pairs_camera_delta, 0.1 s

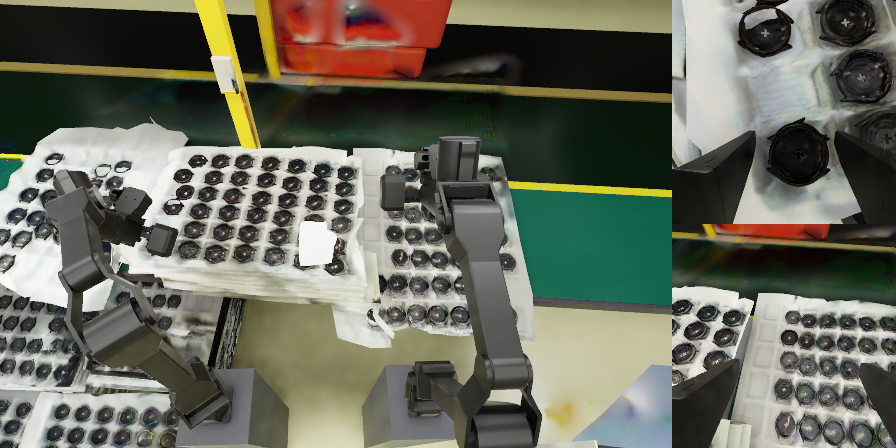R 167 -76 731, -5 -30 95, 100 -2 4, 86. L -407 26 847, 15 14 98, 95 26 -18, 55. Camera 848, 1 -53 -85

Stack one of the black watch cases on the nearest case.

R: position x=+0 y=+0 z=+0 | L: position x=+3 y=-40 z=+20 rotation rx=+1.0 ry=+1.5 rz=+2.1 grip=+1
